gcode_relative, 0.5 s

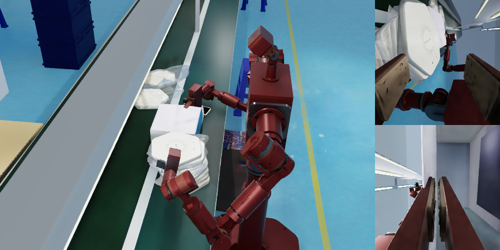R 387 -284 137, 35 94 -1, 0 -1 -100, 2. L 354 317 281, 12 -95 -30, -18 -32 93, 47. Camera 122 1552 1300, 11 -82 -56, -99 -14 0

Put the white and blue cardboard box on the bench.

T1 G91 G1 X-26.0 Y-1.9 Z-2.1 A-0.2 B-0.1 C0.6 S0.0
T2 G91 G1 X-4.1 Y-9.1 Z-24.3 A-8.9 B5.5 C-1.8 S45.9
